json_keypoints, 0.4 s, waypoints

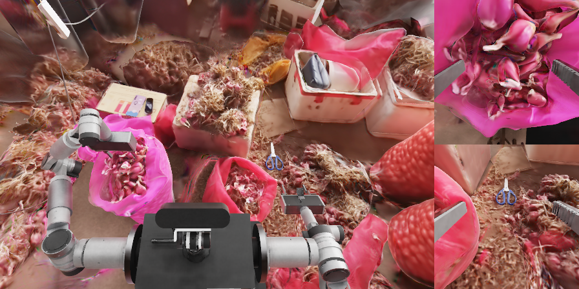R 320 -418 330, 79 -4 -61, -1 -100 5, 92. L 381 322 523, 8 0 -100, -3 -100 0, 92. Camera -94 -40 1437, 50 -2 -86, -1 -100 2
{"right": {"points": [225.2, -413.7, 403.1, 320.8, -362.4, 327.2, 319.2, -474.2, 332.2]}, "left": {"points": [370.9, 322.3, 642.7, 379.1, 266.1, 523.1, 382.2, 378.1, 523.1]}}

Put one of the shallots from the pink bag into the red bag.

{"right": {"points": [225.1, -413.5, 403.0, 320.7, -362.1, 327.1, 319.2, -474.0, 332.1]}, "left": {"points": [365.2, 322.7, 638.8, 367.2, 266.8, 518.8, 361.8, 378.6, 518.9]}}
